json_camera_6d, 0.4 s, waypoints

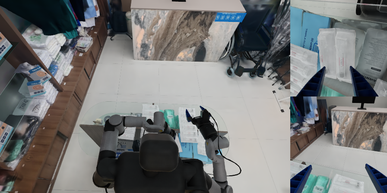R 348 92 1116, -23 -67 70, 97 -20 13, 102. L 187 326 1160, 37 61 70, -92 33 20, 45. Camera 1227, 1 -53 -85
{"right": {"position": [0.348, 0.092, 1.116], "rotation": [-0.052, -0.711, -0.701, 0.971, -0.200, 0.131], "gripper": 0.102}, "left": {"position": [0.187, 0.326, 1.160], "rotation": [0.107, 0.723, -0.682, -0.922, 0.329, 0.204], "gripper": 0.045}}

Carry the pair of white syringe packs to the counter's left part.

{"right": {"position": [0.348, 0.092, 1.116], "rotation": [-0.052, -0.711, -0.701, 0.971, -0.200, 0.131], "gripper": 0.102}, "left": {"position": [0.195, 0.352, 1.193], "rotation": [0.111, 0.740, -0.663, -0.942, 0.291, 0.168], "gripper": 0.044}}
